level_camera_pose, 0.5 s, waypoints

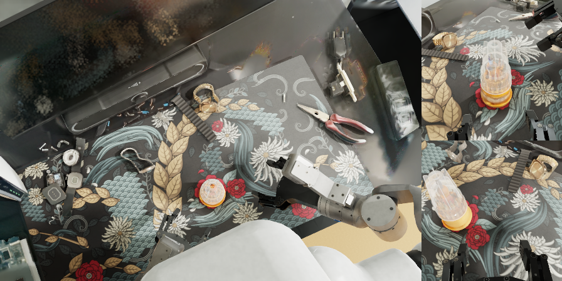R 109 1064 186, -73 58 37, 45 0 89, 62. L -39 1081 99, 48 40 78, 85 0 -52, 65. Camera 1149, 0 97 24, 100 0 0
R527766296427558537545500589062 L490770275548540578585500448065

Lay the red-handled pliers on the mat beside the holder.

R571770323441575532547500588063 L490770275548540578585500448066
